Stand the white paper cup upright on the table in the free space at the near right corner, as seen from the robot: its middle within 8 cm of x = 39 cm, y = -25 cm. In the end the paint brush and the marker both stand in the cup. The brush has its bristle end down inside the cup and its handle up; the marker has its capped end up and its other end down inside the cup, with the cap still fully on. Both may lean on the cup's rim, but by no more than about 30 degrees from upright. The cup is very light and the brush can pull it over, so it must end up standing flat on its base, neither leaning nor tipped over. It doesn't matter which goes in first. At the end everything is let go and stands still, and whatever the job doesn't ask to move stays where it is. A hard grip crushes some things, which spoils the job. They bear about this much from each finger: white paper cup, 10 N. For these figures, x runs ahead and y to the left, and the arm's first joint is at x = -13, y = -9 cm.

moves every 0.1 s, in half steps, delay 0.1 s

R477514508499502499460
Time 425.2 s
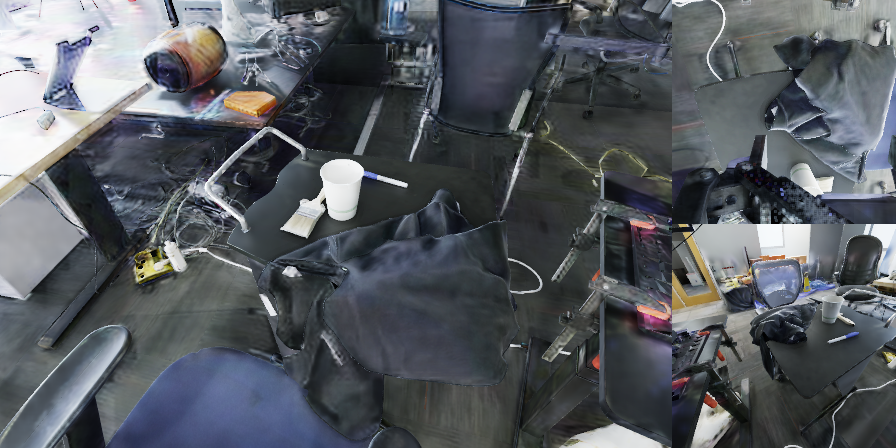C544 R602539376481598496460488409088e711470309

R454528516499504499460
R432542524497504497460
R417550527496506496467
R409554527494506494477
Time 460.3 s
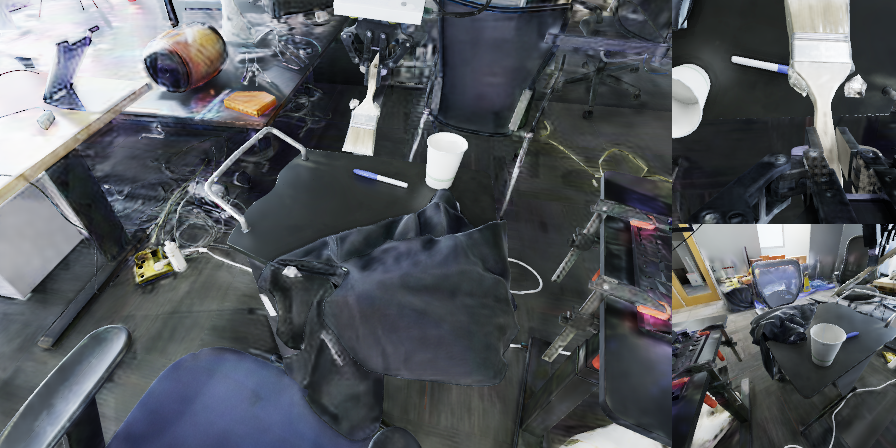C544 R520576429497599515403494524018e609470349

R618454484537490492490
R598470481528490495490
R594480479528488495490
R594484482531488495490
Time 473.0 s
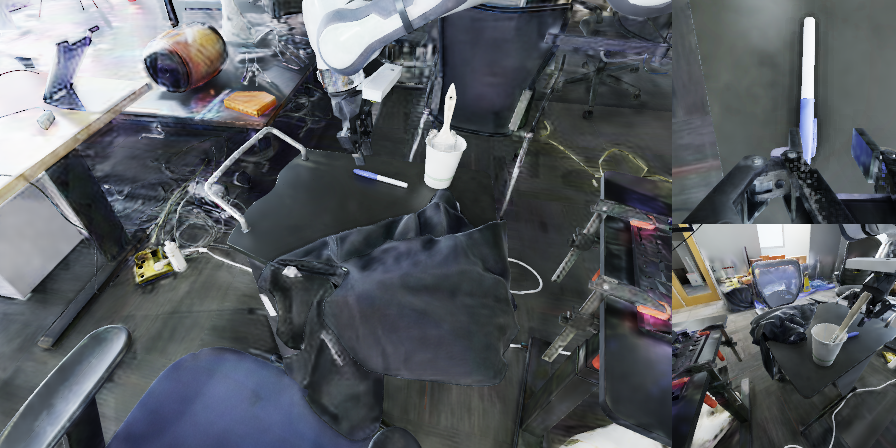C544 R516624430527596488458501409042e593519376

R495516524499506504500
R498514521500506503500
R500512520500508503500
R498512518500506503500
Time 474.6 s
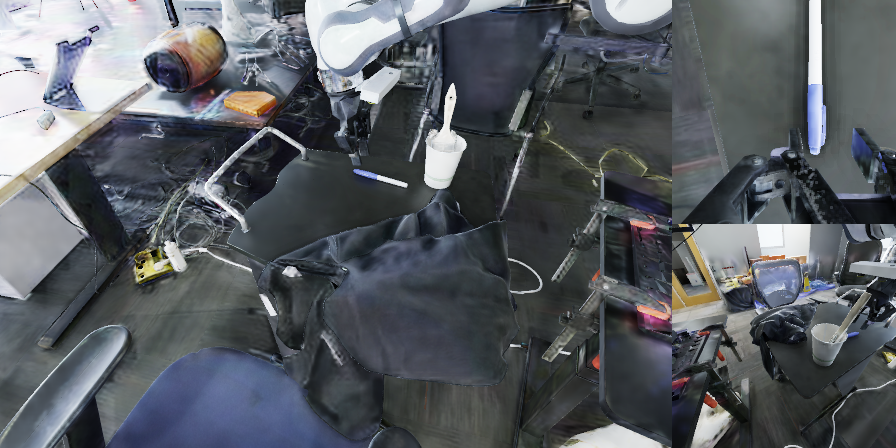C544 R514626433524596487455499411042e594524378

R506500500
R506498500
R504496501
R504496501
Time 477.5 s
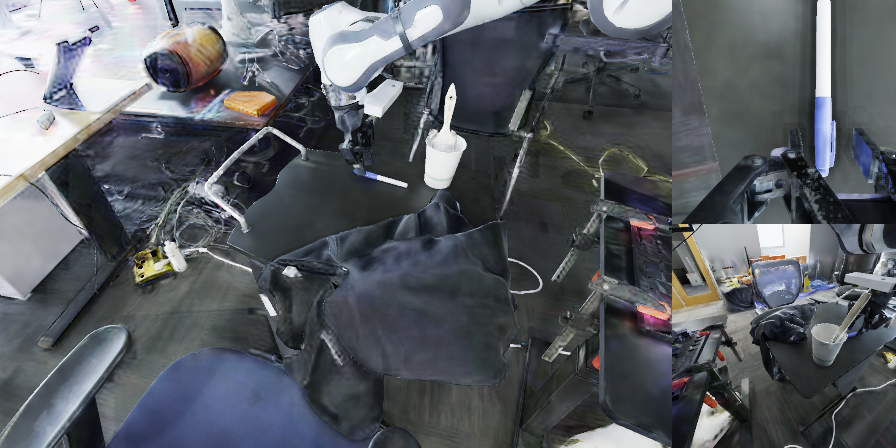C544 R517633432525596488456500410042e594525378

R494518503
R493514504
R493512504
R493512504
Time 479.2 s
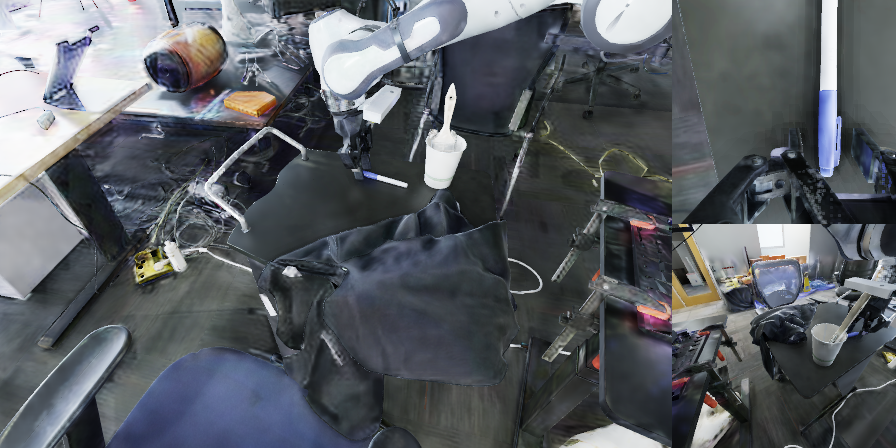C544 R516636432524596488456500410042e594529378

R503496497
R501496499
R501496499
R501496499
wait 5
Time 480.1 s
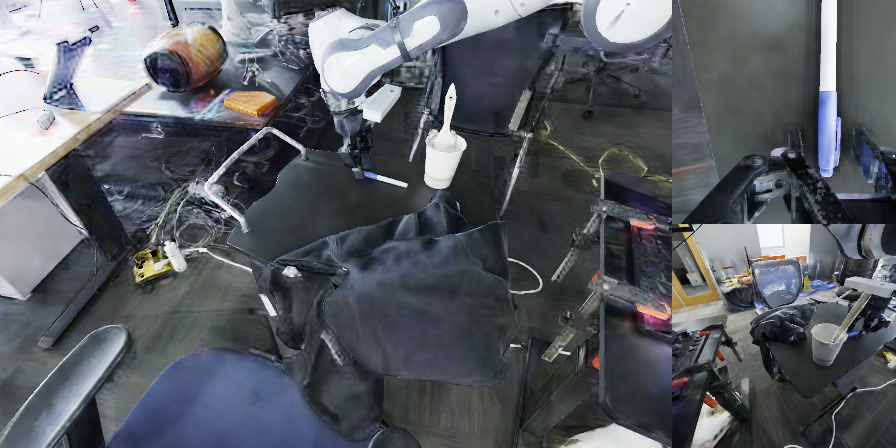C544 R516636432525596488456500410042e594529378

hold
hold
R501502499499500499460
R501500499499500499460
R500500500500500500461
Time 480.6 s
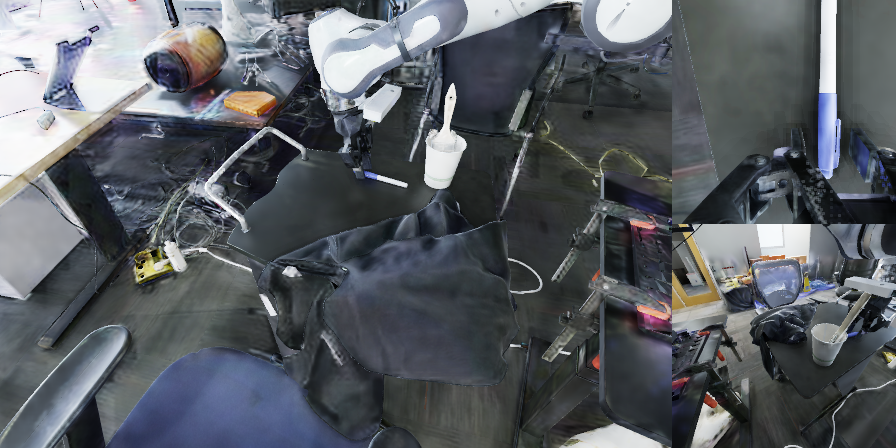C544 R517636432525596488456500410034e594529378

R497500500500500500471
R496500501501500501481
R496500501501500501490
R496500501501500501490
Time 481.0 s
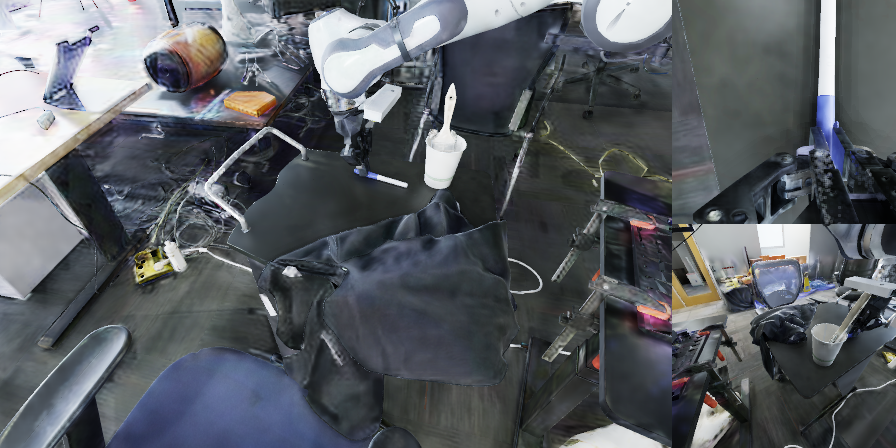C544 R517636432525596488456500410011e594528378

R496502501501500501490
R499502501
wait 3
R500472500504504501490
R500444500508506503490
R507412504520516509490
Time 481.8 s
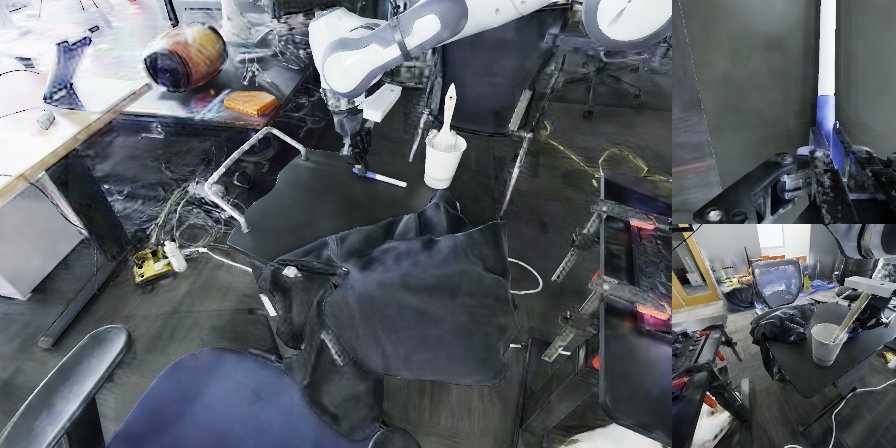C544 R516634433523597489456501410011e594524378

R515390505529524513490
R531380501536530515490
R547378494539532515490
R562384487539534512490
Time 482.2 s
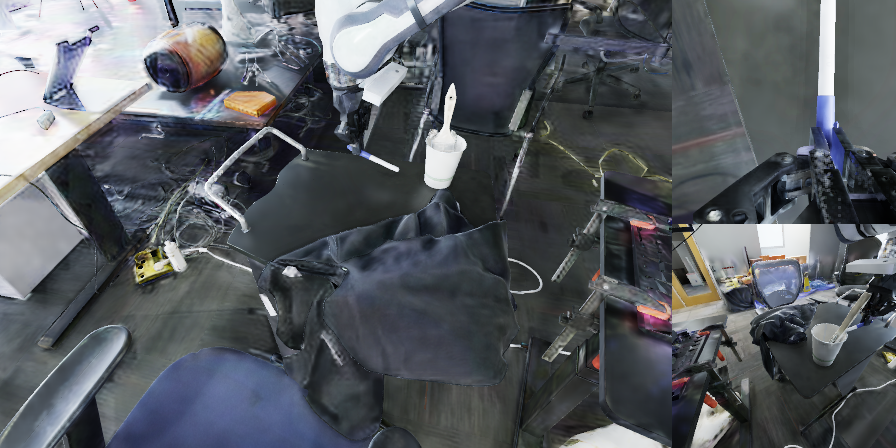C544 R513621437514599502448509415011e596507374

R568392482539534515490
R567398480541534516490
R565400479539534518490
R563404476541534519490
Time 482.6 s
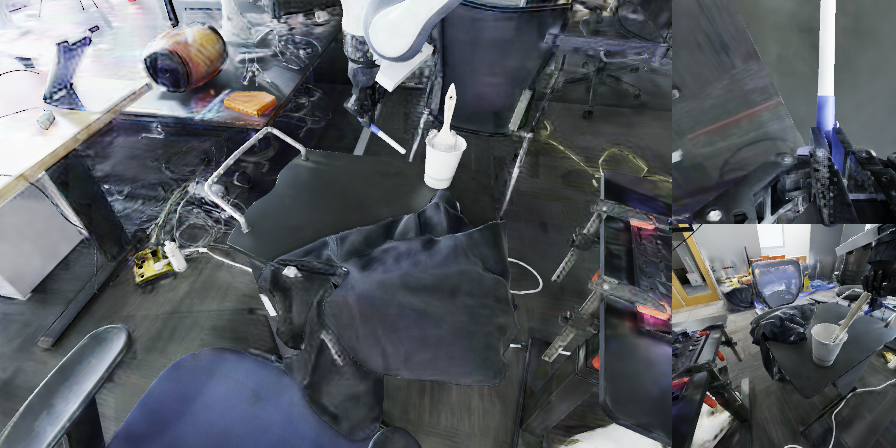C544 R520602439506597524432522430011e602484363

R560408476539532521490
R558414474541532522490
R557420473541532522490
R556428471541532522490
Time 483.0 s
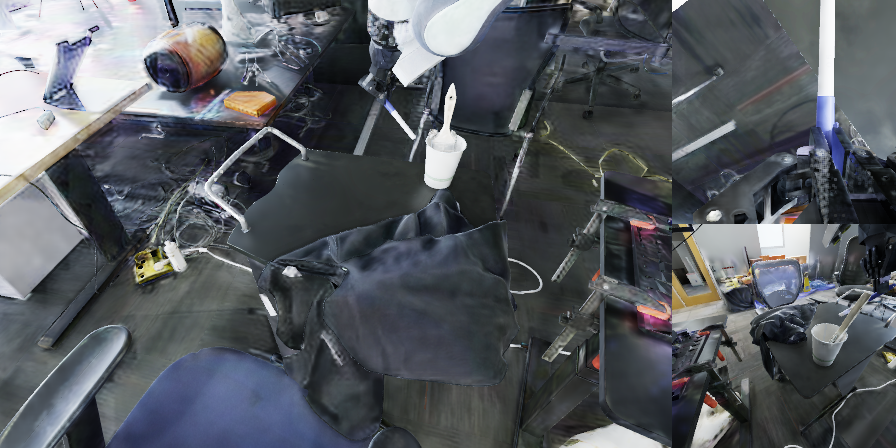C544 R527590439503591542421528445011e608472353

R554432470539530523490
R553440471539530523490
R551446473539530523490
R550454474541528525490
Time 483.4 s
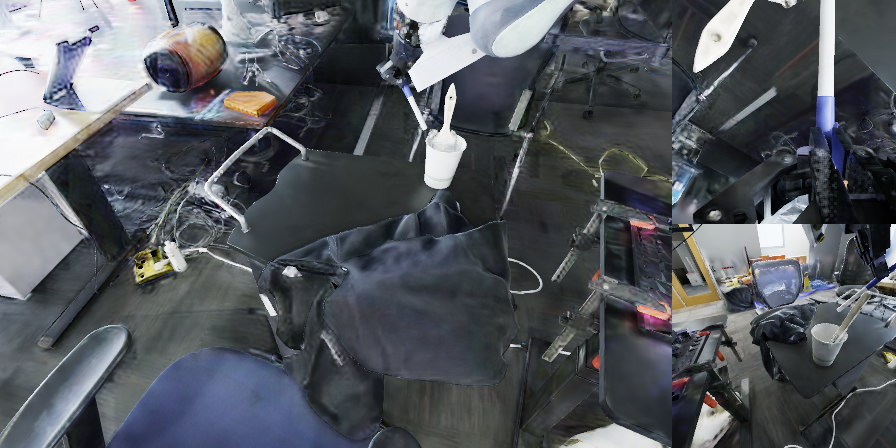C544 R536581437502580560411529465011e614465343

R549460475541528525490
R551468476542530523490
R547470477543530522490
R529474484534522518490
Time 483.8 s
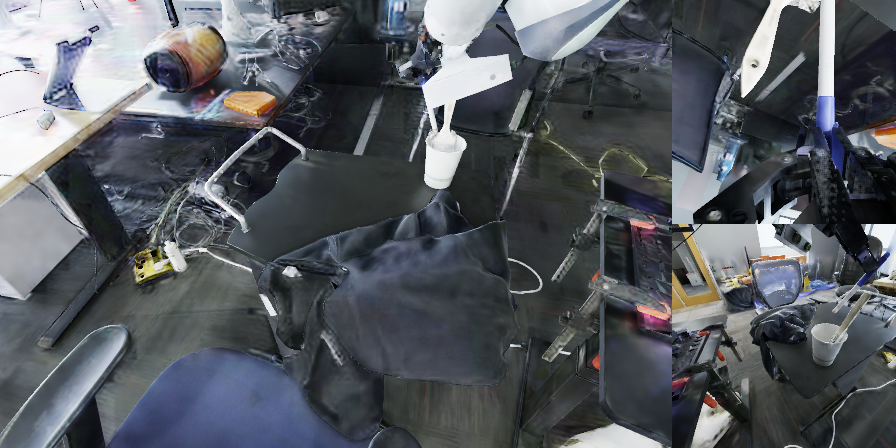C544 R545577433504567574404524484011e619461336

R520478489531518515490
R514480495528516515490
R514482497529514513490
R510484499527512510490
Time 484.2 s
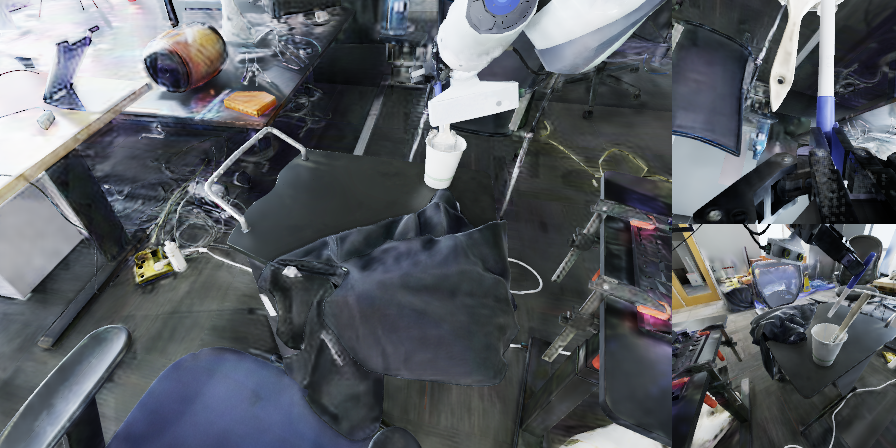C544 R551577430508558581402519497011e619460331

R499484501522508509490
R494484506521506507490
R493484507521506507490
R494486506524506508490
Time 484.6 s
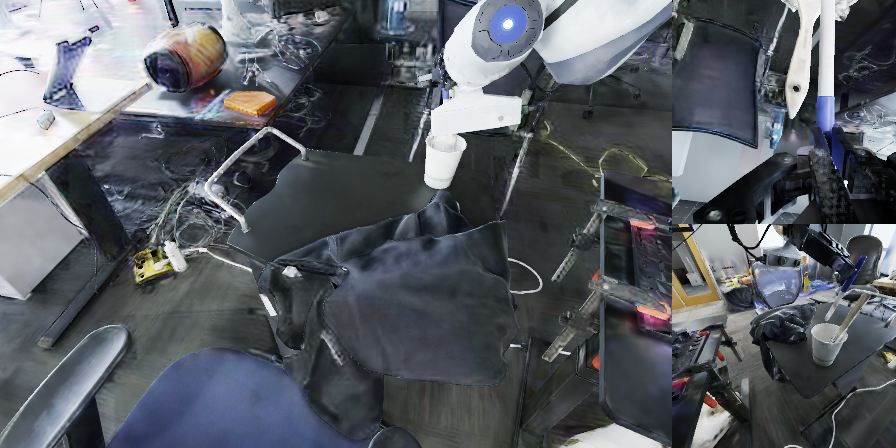C544 R555578429511552585401514504011e619461329

R494486503524506508490
R489484505521502505490
R483482508517500503490
R479480509514498503490
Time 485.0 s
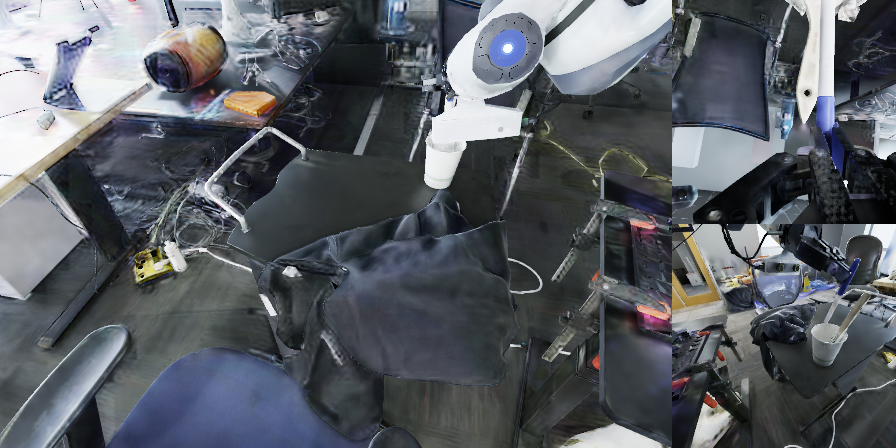C544 R557579428513548587401512508011e618462327

R477478511513498502490
R477478511511498503490
R477478511510498502490
R476480509510498502490
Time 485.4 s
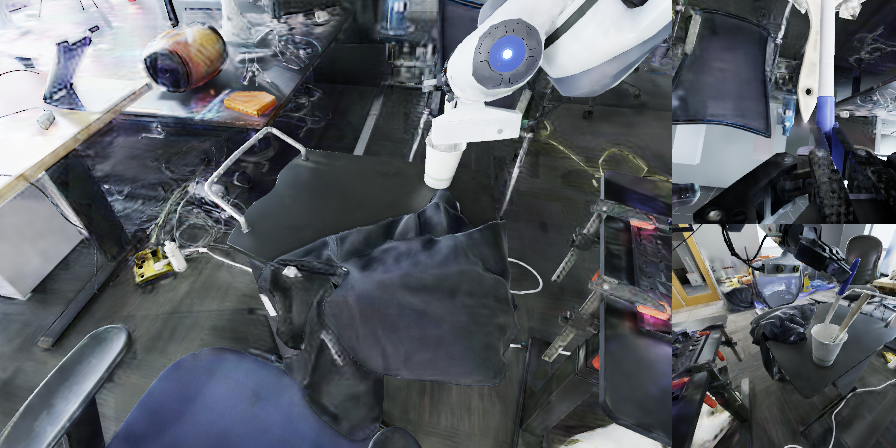C544 R557578428513546588401511508011e617462326

R480486508507498502490
R486492505
R494498503
hold
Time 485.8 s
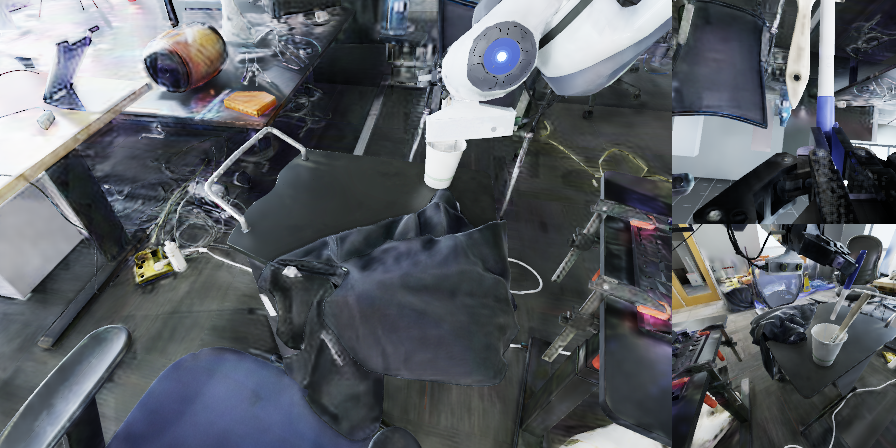C544 R554576429512544589401510508011e616463326

hold
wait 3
R501526496
R503552494496500499490
R500578494
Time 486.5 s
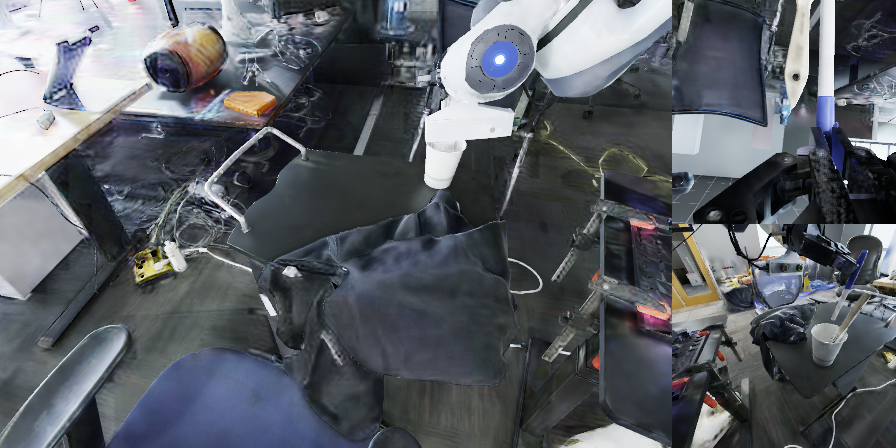C544 R554577429512543589401510508011e615464325

R500600494494500497490
R499606499494502497490
R497600503494502500490
R493586504494502500490
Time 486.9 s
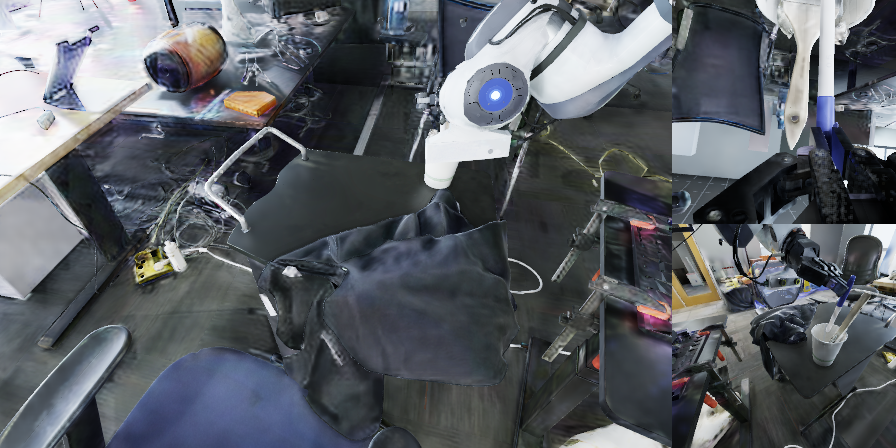C544 R555587428511543589401512507011e608469323

R493574504494502500490
R491564503493504501490
R493552501493504501490
R494546500491504503490
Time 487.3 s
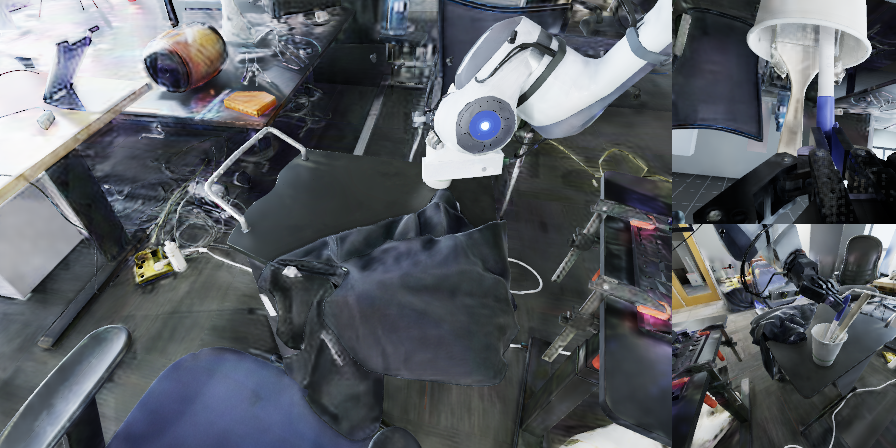C544 R555596428511543590401513506011e602476321

R497542500491504503490
R499540499491504503490
R499540499491504503490
R499540499493504501490
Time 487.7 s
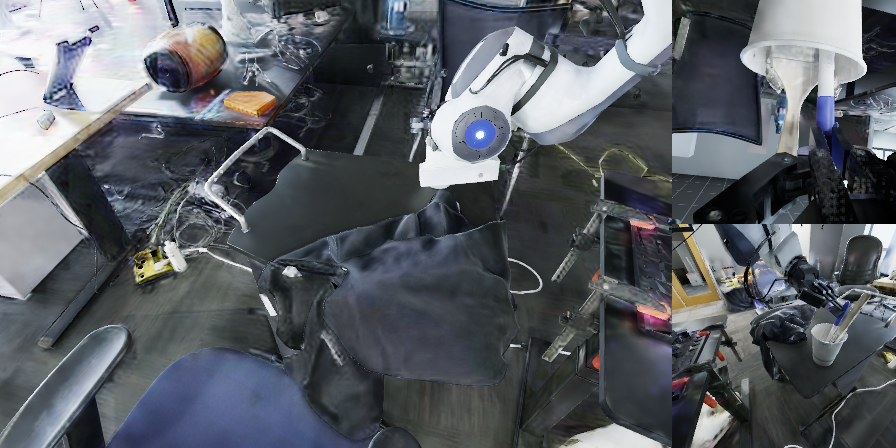C544 R554599429511543589401513506011e600478321

R499540499493504501490
R499536499493504501490
R500532497491504503490
R500526497491504503490
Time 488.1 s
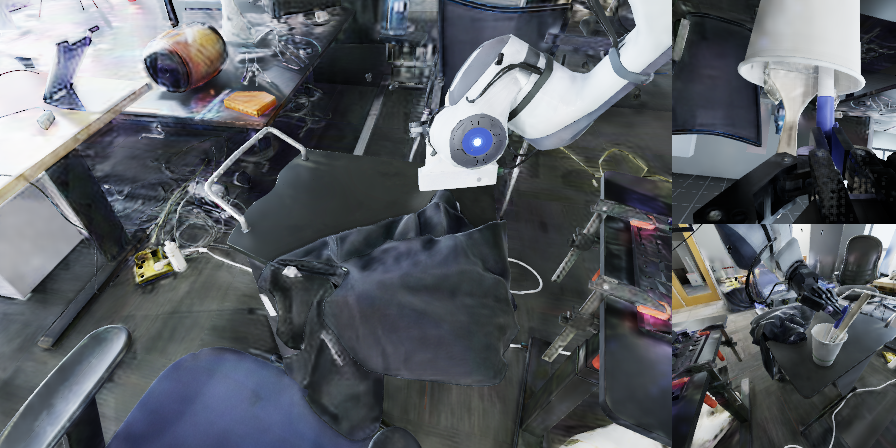C544 R554601429512543590401513506011e598480321

R500524497491504503490
R500522497491504503490
R500522497491504503490
R501518499493502501490
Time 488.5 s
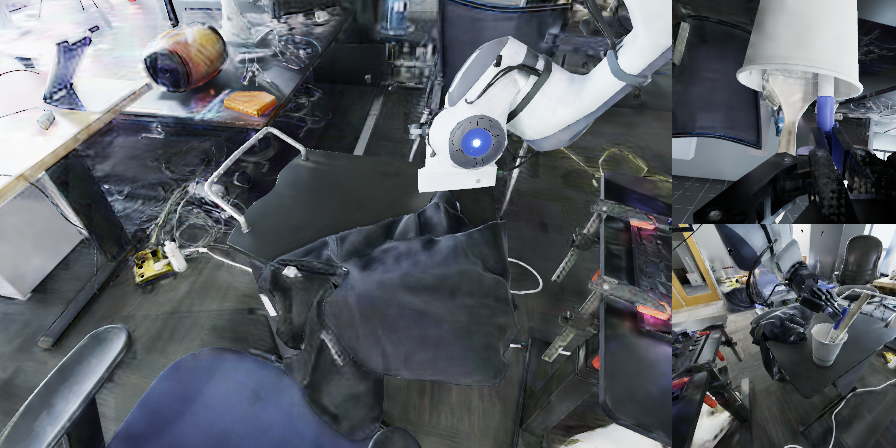C544 R554602429512544589401513507011e598481321

R500512500
R500506500
hold
hold
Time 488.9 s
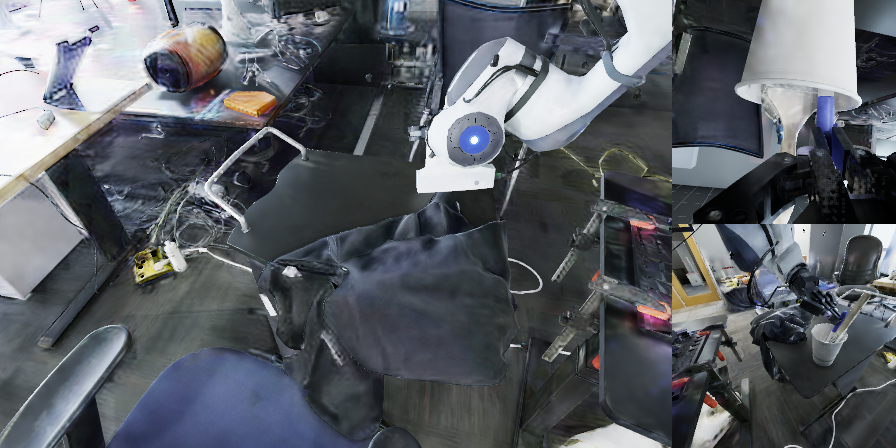C544 R554604429512547588401512507011e597481322

hold
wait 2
R500498500500500497518
R500498500500500497518
R500498500501500499517
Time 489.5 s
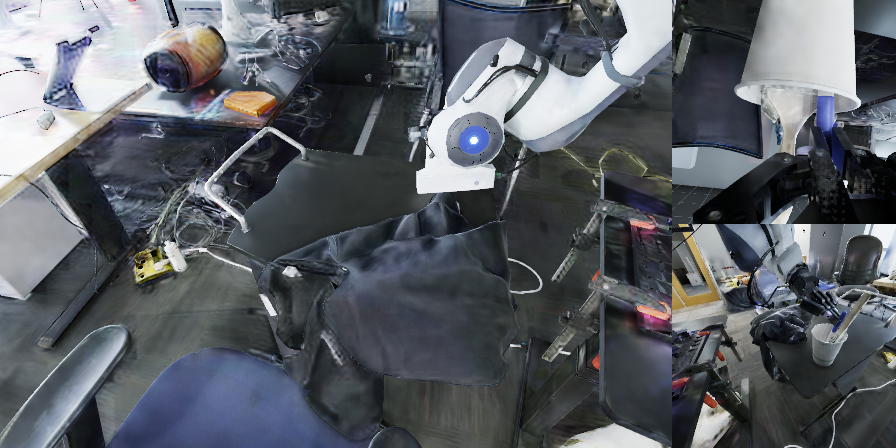C544 R554604428512547588401512507016e597481322

R500498500500500500508
hold
hold
hold
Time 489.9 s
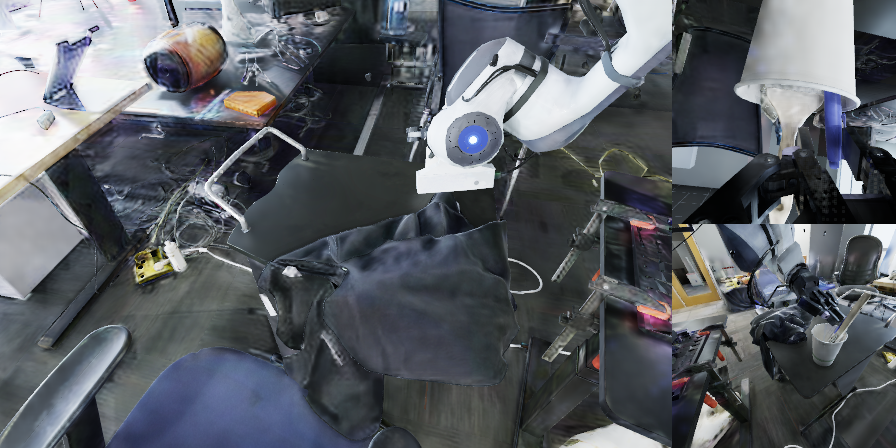C544 R554604428512547587401513507029e597481322

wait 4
R498484474500500500540
R494470448500500500540
R494470448500500500540
R497444428500500500540
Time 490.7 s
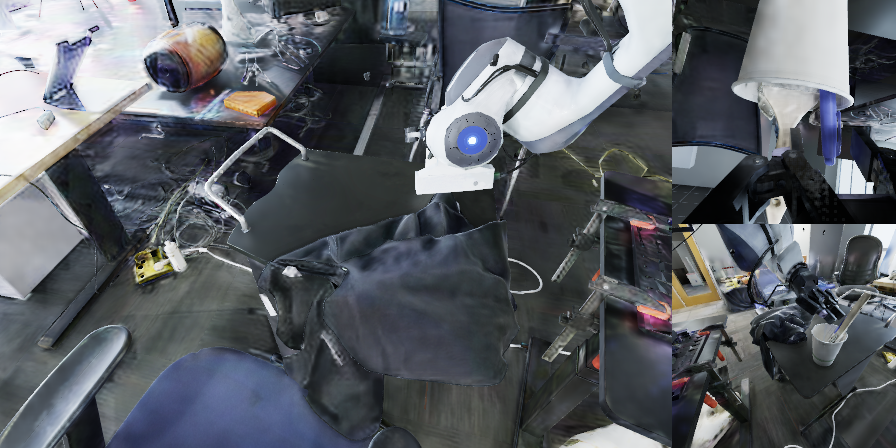C544 R552603426512547588401512507046e598480321

R503422417500502500538
R509406417499502499529
R513402421496502499520
R519428445494502500510
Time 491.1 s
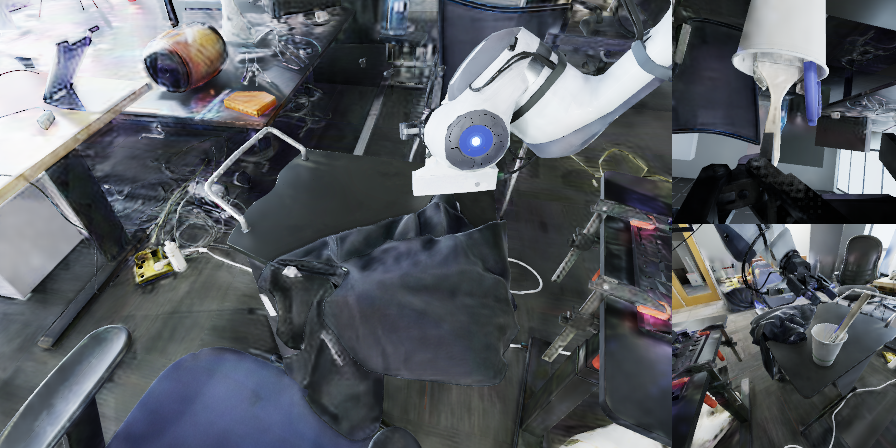C544 R549594417511544589401512507083e604474318

R525456468494502500500
R527480485
R524490493
R520494495
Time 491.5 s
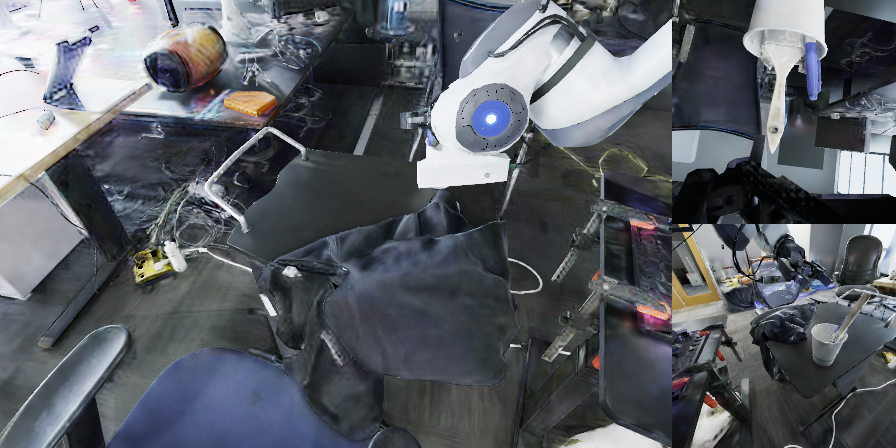C544 R549587412512546588401512507089e611467320

R517492495
R513492496
R509492495
R503494497
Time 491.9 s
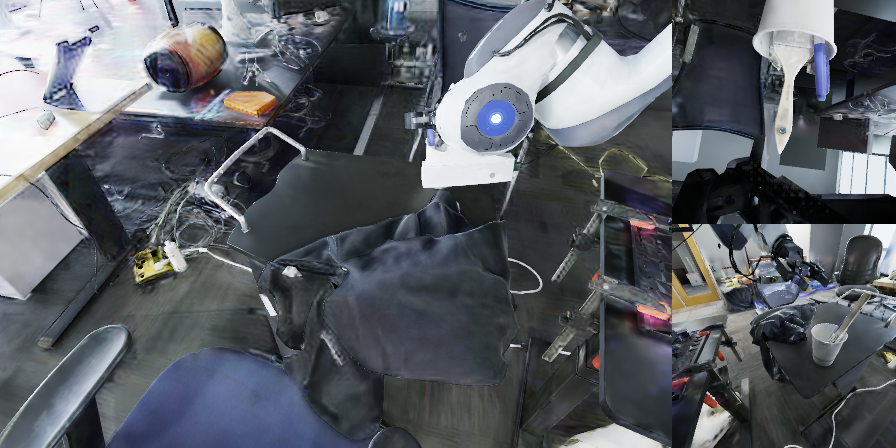C544 R551587411512546588401513507089e612466320

R501496499
hold
hold
hold
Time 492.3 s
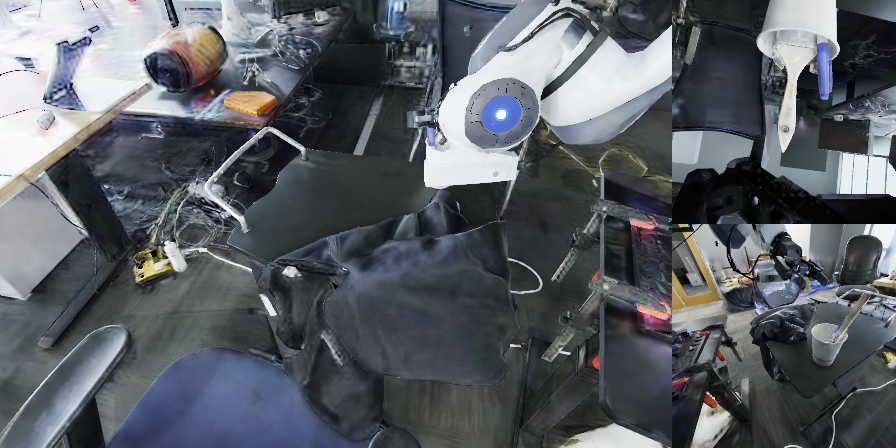C544 R552586411513547587401512508089e614465320

R496500501
R496500501
R496500501
R496500501
R496500501
R497500503
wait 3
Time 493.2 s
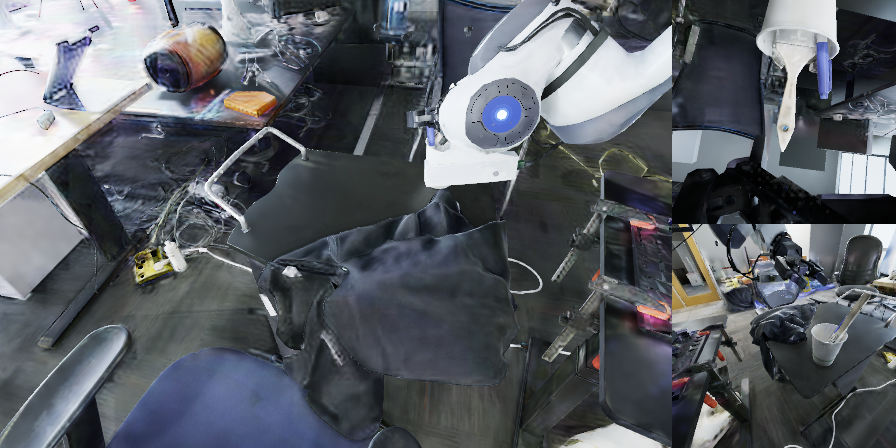C544 R552586411512546588401513507089e613465320

hold
hold
hold
hold
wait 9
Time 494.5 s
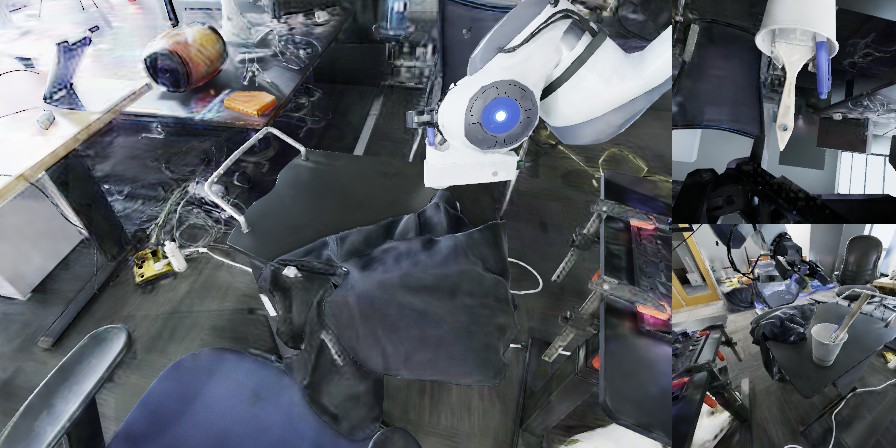C544 R552586411512546588401513507089e613466320

done
